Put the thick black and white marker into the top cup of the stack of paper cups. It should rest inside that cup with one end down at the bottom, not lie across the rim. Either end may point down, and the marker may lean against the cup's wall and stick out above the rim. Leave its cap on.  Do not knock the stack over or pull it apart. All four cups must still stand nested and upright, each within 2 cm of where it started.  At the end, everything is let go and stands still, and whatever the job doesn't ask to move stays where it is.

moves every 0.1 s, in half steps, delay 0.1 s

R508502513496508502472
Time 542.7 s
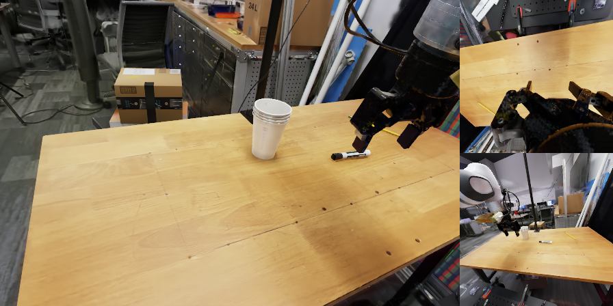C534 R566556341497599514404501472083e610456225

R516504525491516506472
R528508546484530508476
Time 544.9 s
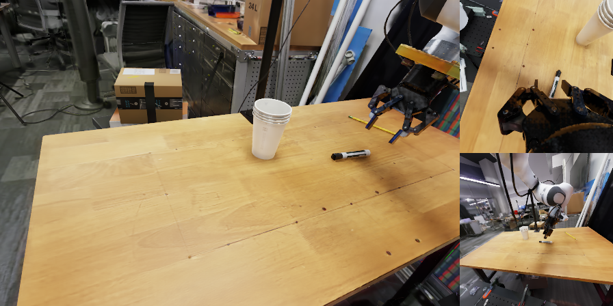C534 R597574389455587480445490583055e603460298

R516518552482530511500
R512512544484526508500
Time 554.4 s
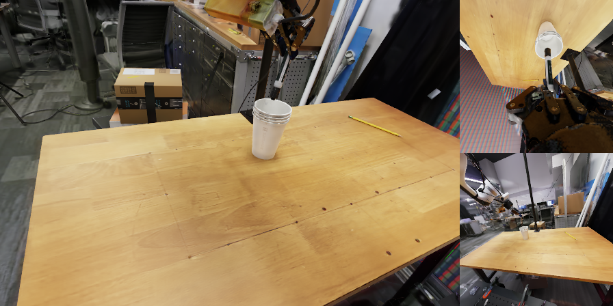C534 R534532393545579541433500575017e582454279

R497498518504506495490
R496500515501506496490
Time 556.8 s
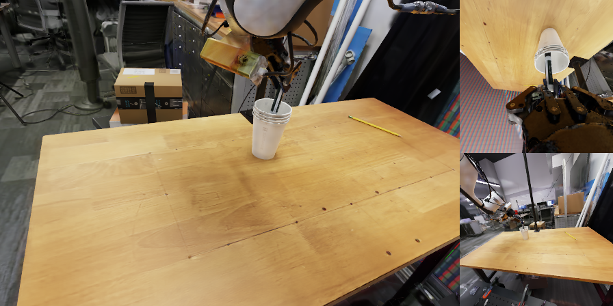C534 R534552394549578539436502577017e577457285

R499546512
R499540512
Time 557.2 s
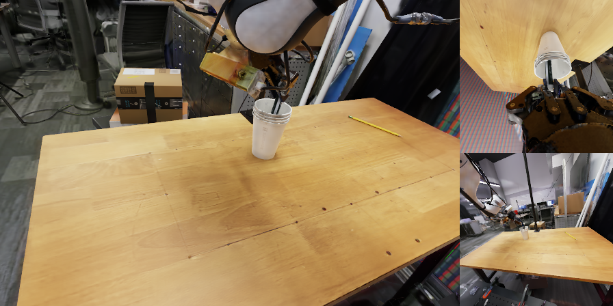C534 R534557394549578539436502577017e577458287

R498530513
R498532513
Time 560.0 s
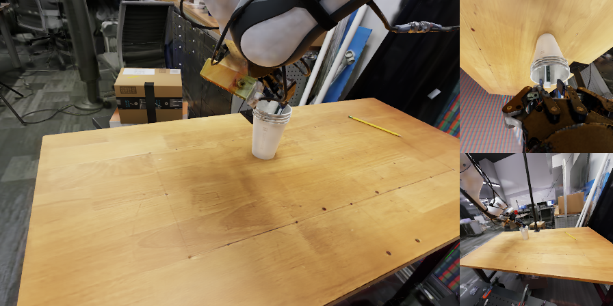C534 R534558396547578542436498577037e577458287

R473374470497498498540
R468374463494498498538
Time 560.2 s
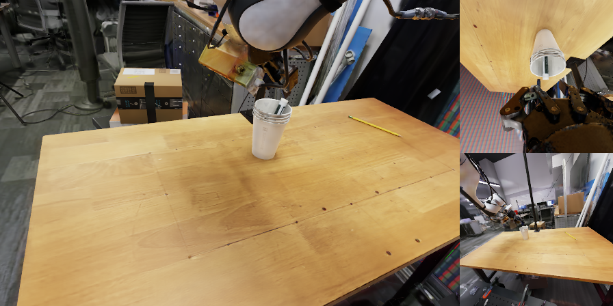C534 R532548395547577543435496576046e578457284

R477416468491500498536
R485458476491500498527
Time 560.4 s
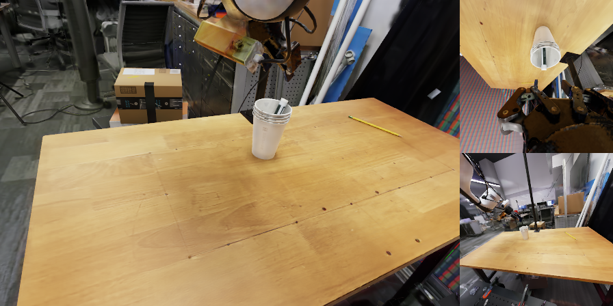C534 R530539393547576544435496576064e579455281

R494490485488500499518
R497506490488500499509
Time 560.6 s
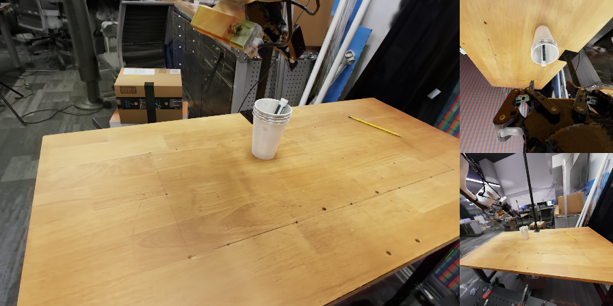C534 R530537392547576545435495576082e580455280

R496508492488500499500
R498506493488500499500
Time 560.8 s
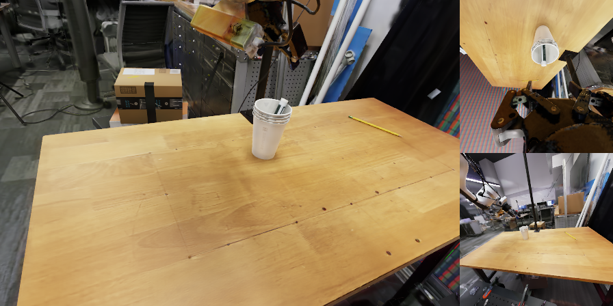C534 R530537391547577544435497576082e580455280

R495504496491500498500
R494502501
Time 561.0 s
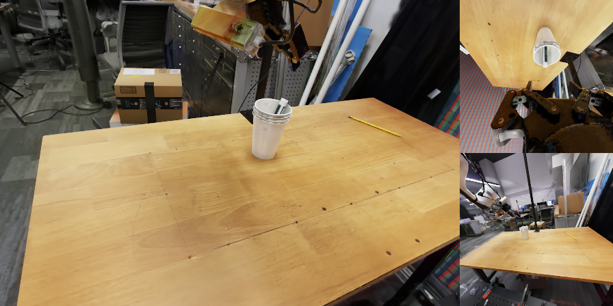C534 R530537391547578542435499576082e580455280

R495502504
R495502504
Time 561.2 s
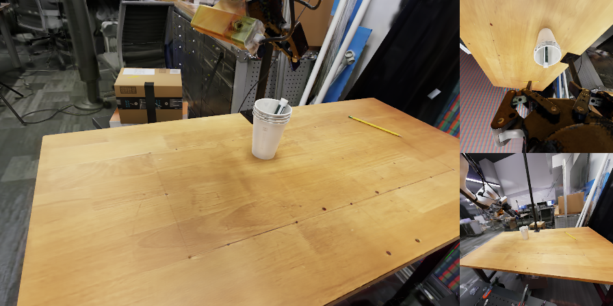C534 R530538391547578541435500576082e579455281

R496502502
hold
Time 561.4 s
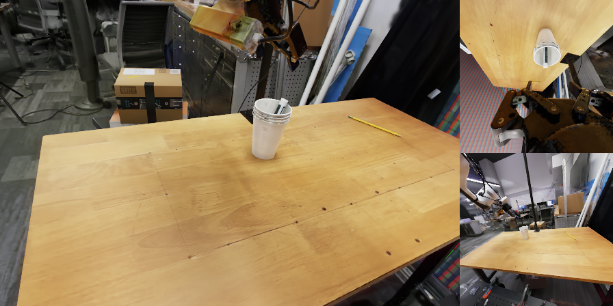C534 R529538391548578541435500576082e579455281

hold
hold
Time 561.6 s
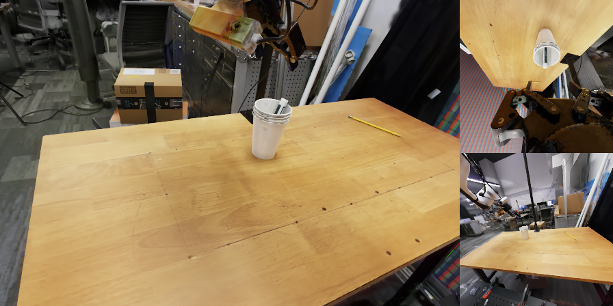C534 R529538391548578541435500576082e579456281

hold
hold
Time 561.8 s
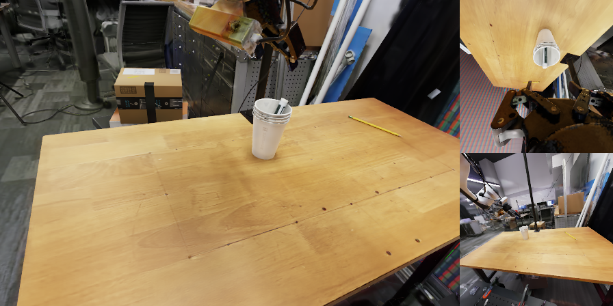C534 R529538391548578541435500576082e579456281

hold
hold
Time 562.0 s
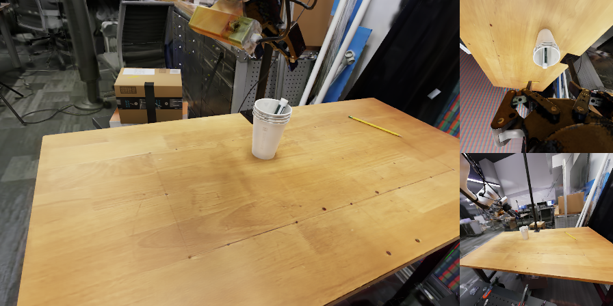C534 R529538391548578541435500576082e579456281

hold
hold
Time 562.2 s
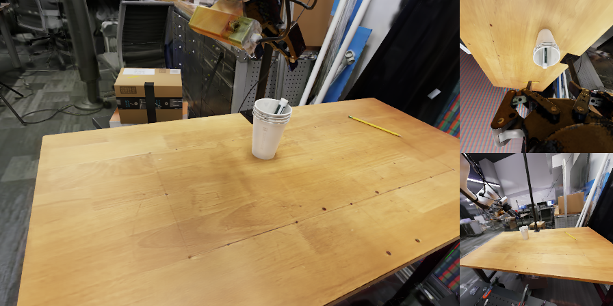C534 R529538391548578541435500576082e579456281

hold
hold
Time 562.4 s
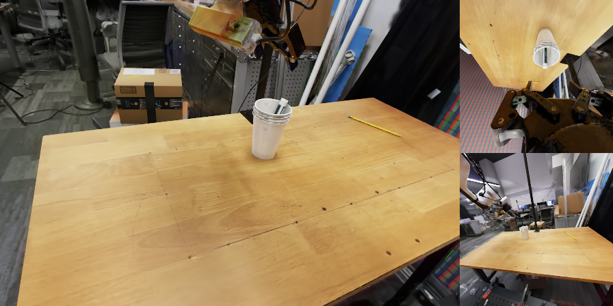C534 R529538391548578541435500576082e579456281

hold
hold
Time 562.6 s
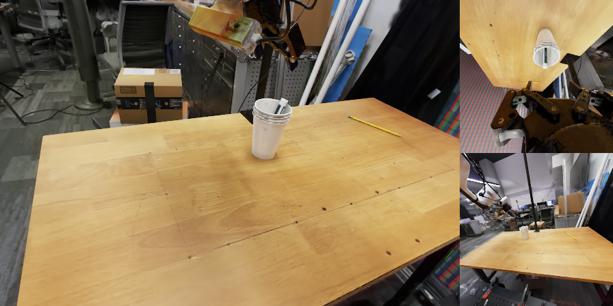C534 R529538391548578541435500576082e579456281

hold
hold
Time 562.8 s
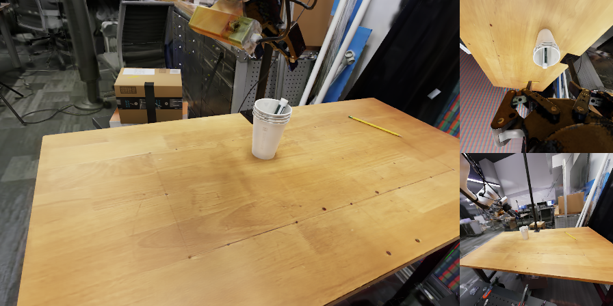C534 R529538391548578541435500576082e579456281

done
